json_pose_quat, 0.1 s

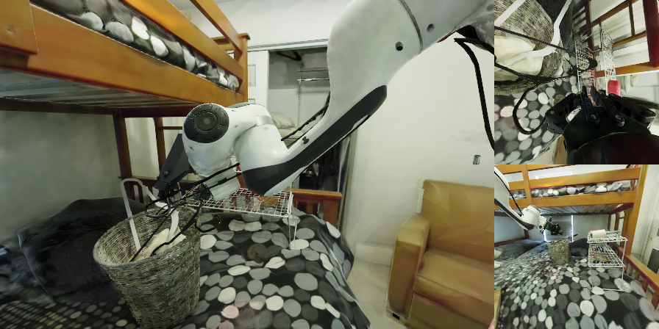R 635 312 371, 78 -30 -55, 36 -50 79, 18. Camera 67 517 556, 85 -49 -20, -51 -86 0
{"arm": {"position": [0.635, 0.312, 0.371], "rotation": [0.339, 0.799, 0.367, 0.335], "gripper": 0.018}}

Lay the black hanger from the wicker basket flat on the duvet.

{"arm": {"position": [0.595, 0.338, 0.353], "rotation": [0.267, 0.845, 0.339, 0.317], "gripper": 0.021}}
